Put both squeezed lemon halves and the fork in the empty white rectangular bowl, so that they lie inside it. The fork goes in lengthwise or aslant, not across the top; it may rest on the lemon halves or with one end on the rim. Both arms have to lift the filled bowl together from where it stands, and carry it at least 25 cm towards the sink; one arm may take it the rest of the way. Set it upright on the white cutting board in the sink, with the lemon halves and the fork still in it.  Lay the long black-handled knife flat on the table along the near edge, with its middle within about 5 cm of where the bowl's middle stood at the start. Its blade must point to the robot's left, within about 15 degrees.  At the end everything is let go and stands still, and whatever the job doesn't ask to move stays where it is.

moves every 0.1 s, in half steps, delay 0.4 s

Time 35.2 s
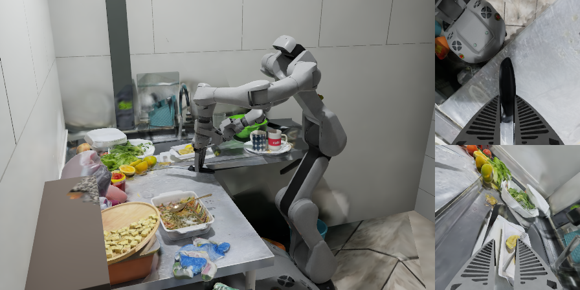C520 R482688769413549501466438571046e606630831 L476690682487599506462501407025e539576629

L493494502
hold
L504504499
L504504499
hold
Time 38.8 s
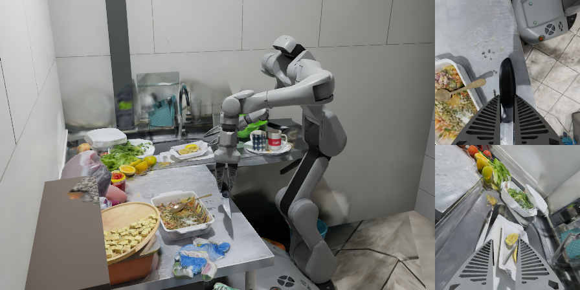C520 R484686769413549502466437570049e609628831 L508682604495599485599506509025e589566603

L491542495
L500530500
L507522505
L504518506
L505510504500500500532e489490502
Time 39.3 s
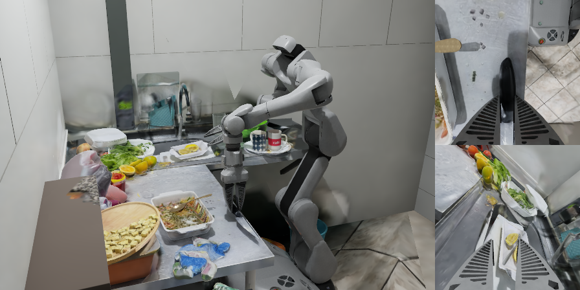C520 R484686769413549502466437570049e609628831 L516698593503599486594502533025e585569603

L505506504500500500532e493490502
L485488499499500502527
L493496502500500500506
hold
hold
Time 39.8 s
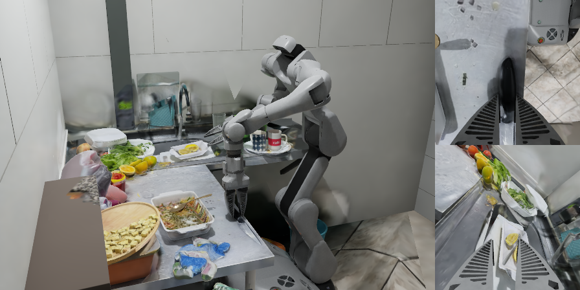C520 R484686769413549502466437570049e609628831 L518701593504599486594501533050e583569603

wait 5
L502480501
L502456501
L495432496
L493422495
L491434497
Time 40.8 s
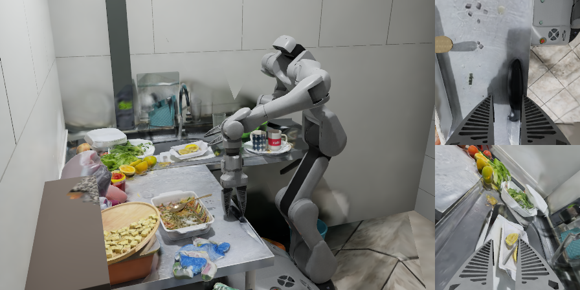C520 R484686769413549502466437570049e609628831 L517700594504599486594501533055e583568603

L491448497e511466504
L495472496e502472505
L479476494498502506500
L490492498
hold
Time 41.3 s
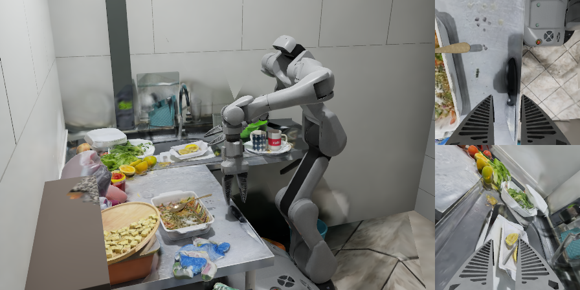C520 R484686769413549502466437570049e609628831 L518687594506599487594499534055e588564603

hold
hold
hold
hold
hold
hold
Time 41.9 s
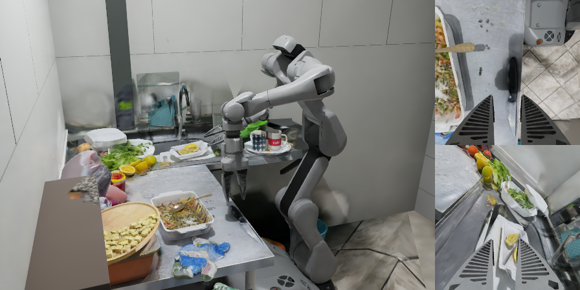C520 R484686769413549502466437570049e609628831 L517683593504599486594501533055e588560604

hold
hold
hold
hold
hold
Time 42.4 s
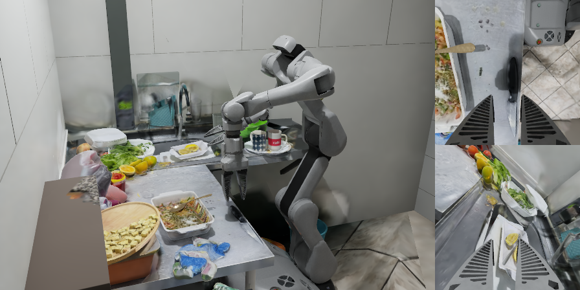C520 R484686769413549502466437570049e609628831 L517683594504599486594501533055e588560604

hold
hold
hold
hold
hold
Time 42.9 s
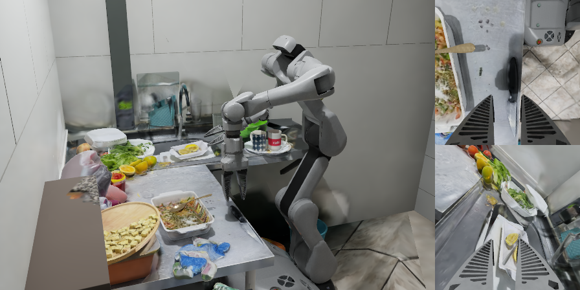C520 R484686769413549502466437570049e609628831 L517683594504599486594501533055e588560604

done
